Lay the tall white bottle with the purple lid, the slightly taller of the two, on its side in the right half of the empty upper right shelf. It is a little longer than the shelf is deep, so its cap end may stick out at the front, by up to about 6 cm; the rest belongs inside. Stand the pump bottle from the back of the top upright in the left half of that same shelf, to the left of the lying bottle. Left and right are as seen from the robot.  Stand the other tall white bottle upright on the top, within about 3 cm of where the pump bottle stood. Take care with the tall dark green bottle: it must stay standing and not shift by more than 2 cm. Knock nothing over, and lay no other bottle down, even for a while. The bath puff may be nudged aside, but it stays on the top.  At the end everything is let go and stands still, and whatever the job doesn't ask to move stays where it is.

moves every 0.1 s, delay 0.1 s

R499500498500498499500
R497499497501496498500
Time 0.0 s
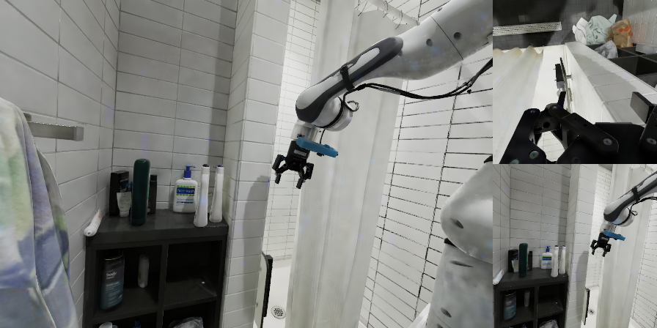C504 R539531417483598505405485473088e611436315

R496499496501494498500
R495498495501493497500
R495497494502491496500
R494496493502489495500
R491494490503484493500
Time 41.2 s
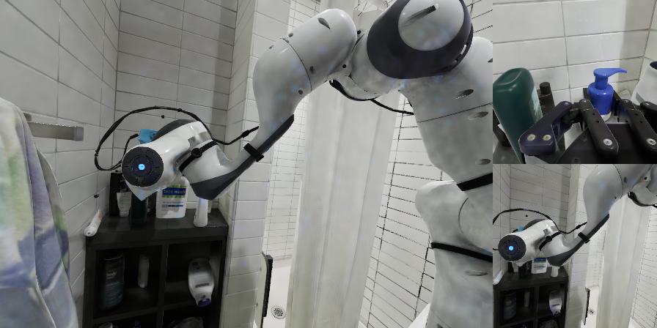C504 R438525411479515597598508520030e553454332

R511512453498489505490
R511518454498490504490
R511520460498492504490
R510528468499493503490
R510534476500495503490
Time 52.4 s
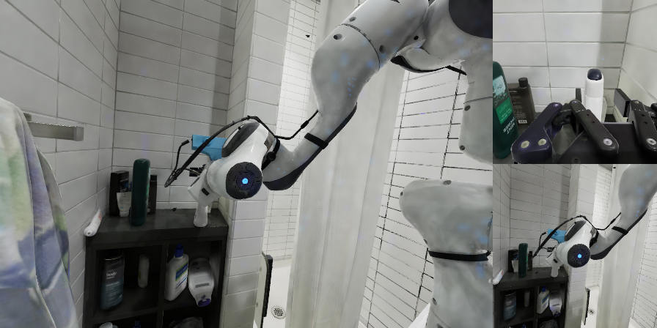C504 R464521413461509592592501539050e577440327

R498499505
R498500502
hold
hold
hold
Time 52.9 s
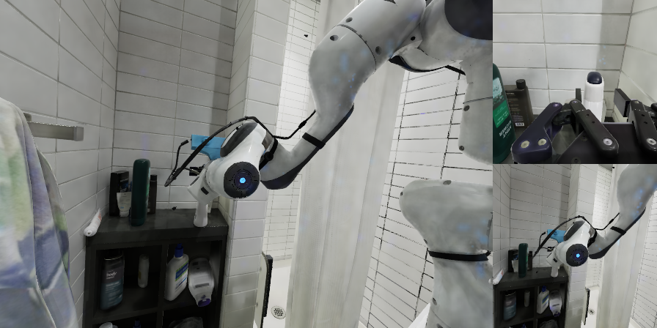C504 R464521415461509592592500539050e576440326

hold
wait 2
R498500508
R495501516
R493502523
R490503527
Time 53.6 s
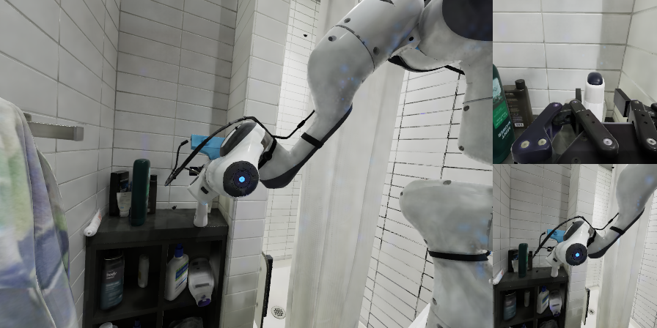C504 R463521416461509592592499539050e575441326

R490504525
R490504521
R491504516
R492504513
R494503509
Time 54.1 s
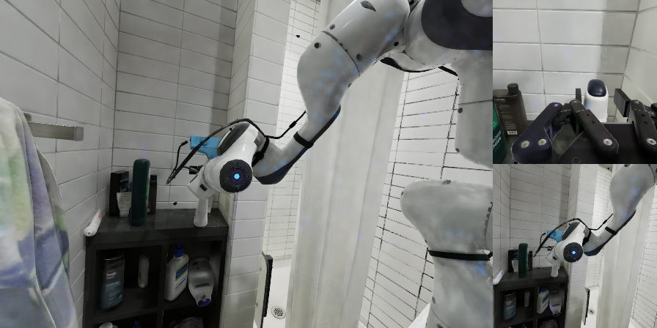C504 R461521424462509592592499538050e570443325

R496503507
R498503505
R499502504
R499502503
R500502503
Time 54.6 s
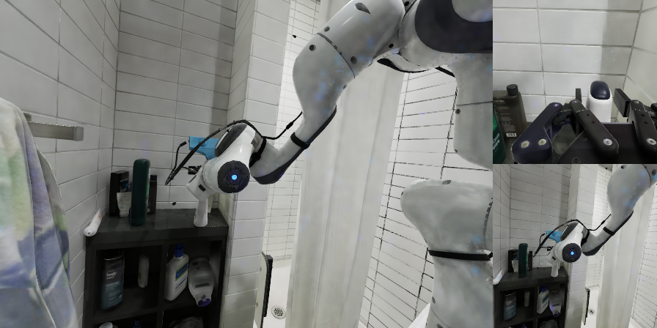C504 R460522425462509592592498539050e568444324

R500502502
R500502501
hold
hold
R499500499500499500460
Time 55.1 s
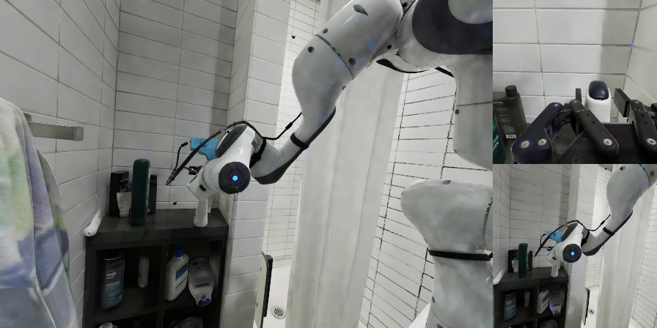C504 R460522426462509592592500539050e567444324

R499500499500499500460
R500500499500500500460
R500500499500500500463
R500500500500500500468
R501500500500500500468
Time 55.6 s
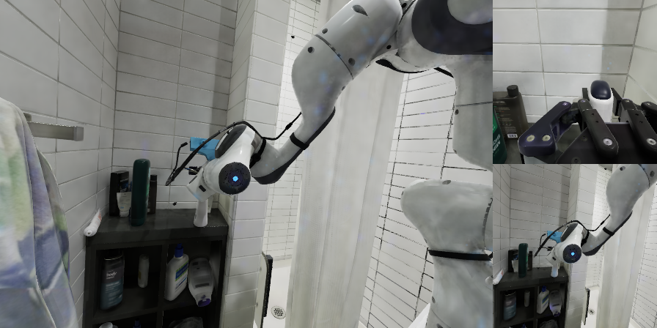C504 R459522426461508592592500539033e567444325

R501500500500500500468
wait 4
R502494497
R503487493
R504483491
R506478489
R506479491
R507481494
R508484496
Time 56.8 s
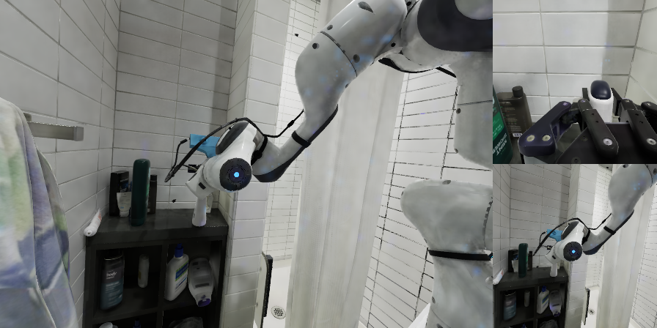C504 R459520424460509591591501540033e570443325

R507486497
R506487497
R505489498
R505492499
R504496500
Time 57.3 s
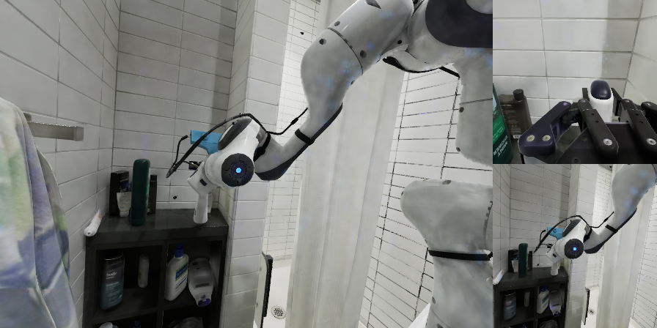C504 R460517423460508591592500540033e573442326

R503499501
hold
hold
hold
R498500501
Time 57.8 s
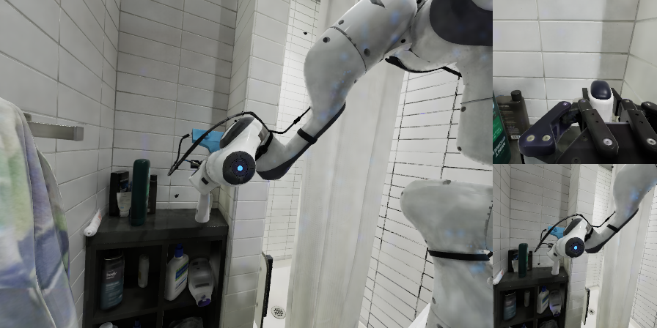C504 R461517423461509592592500539033e574441327

R498500501
R489498507501503499490
R480496514502506498490
R469495519502508500490
R460496523502508501490
R454501524502508503490
R451507524501507504490
